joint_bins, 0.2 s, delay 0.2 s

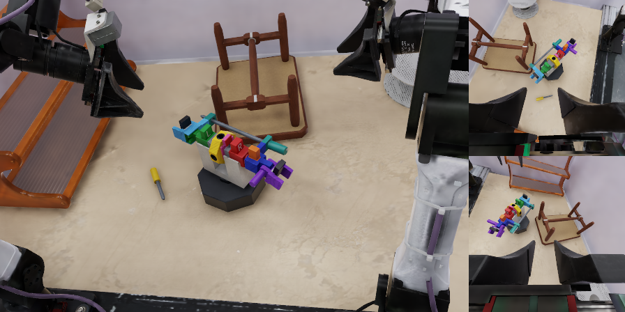R joints -12 107 97 -80 -78 -106, 383 -221 252, 20 96 -20, 96 -14 25, 42. L joints -12 78 75 -47 49 46, 299 128 252, 24 -82 -51, -97 -26 -4, 71. Camera -250 -196 701, 65 21 -73, 14 -98 -16

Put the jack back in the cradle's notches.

done
